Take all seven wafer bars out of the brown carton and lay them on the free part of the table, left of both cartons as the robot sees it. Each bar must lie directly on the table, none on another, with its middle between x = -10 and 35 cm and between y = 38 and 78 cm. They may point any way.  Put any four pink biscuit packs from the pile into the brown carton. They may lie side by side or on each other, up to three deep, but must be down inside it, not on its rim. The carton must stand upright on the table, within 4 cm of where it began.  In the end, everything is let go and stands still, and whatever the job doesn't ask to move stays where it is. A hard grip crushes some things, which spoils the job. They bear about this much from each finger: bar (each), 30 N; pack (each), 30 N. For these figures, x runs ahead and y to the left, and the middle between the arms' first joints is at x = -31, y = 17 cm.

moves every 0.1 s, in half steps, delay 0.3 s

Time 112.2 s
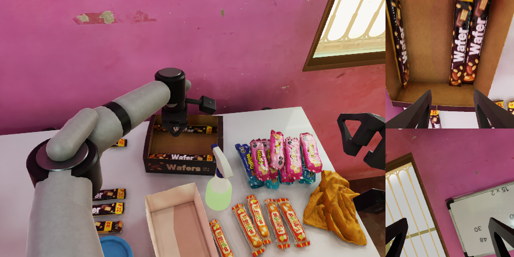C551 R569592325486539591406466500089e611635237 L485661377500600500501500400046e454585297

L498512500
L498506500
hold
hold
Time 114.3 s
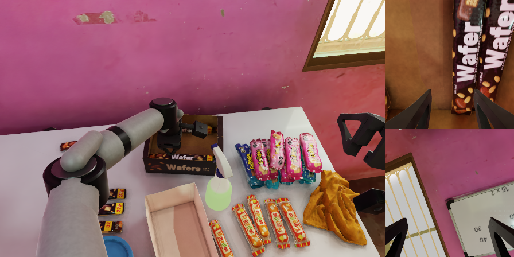C551 R569592325486539591406466500089e611635237 L481686378500600500495500400046e453599300

L506514513
L508514515
L508514517
L508514515
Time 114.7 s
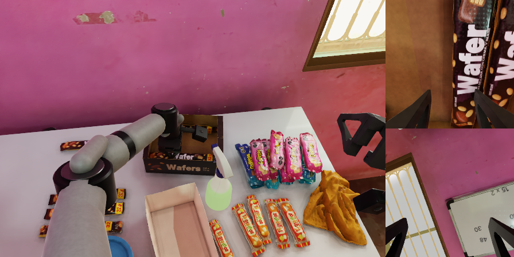C551 R569592325486539591406466500089e611635237 L481690380500600501494501400047e456602301

L508514513
L510496503
L509480495
L505468474496510498500
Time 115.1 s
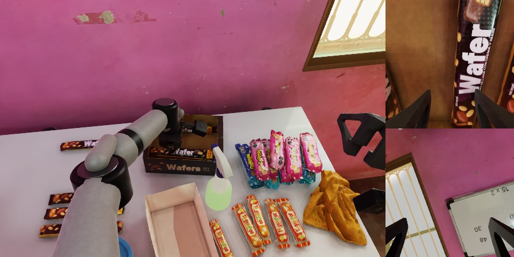C551 R569592325486539591406466500089e611635237 L481690385500600502495502400047e461603302

L501462462498514500500
L487478476500508500500
L485498494
L496510499
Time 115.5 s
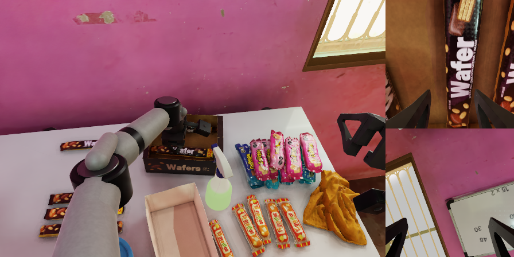C551 R569592325486539591406466500089e611635237 L484687382501600499489499401047e460602302

L500510498
L500504498
L500500500
hold
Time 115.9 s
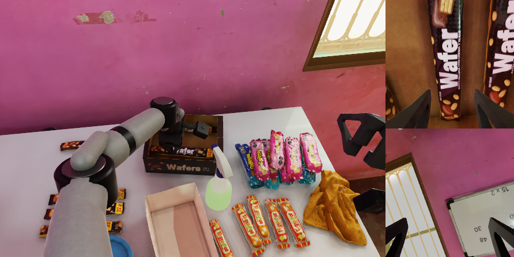C551 R569592325486539591406466500089e611635237 L482686380500600500488500401047e456600301

hold
L501506508500500500500
L500512514498500502500
L505528507
L515538496
L513528494496502498495
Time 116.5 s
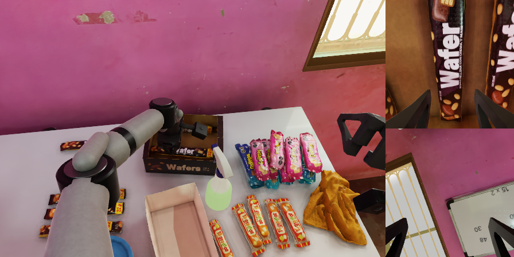C551 R569592325486539591406466500089e611635237 L480688381499600500489500401047e457601301

L506510497498502498495
L504498501500500498493
L504496501500500498493
L504496502500500500493
